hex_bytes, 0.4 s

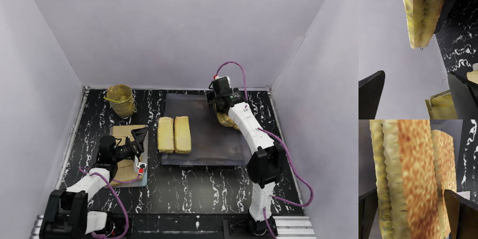R 239 800 572, 22 76 62, 96 -29 2, 88. L -133 826 432, 82 24 52, -26 97 -4, 87. Camera 985, 2 85 53, 100 -3 0

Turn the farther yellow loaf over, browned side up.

7F97F87FD804803800022800800800800800800022
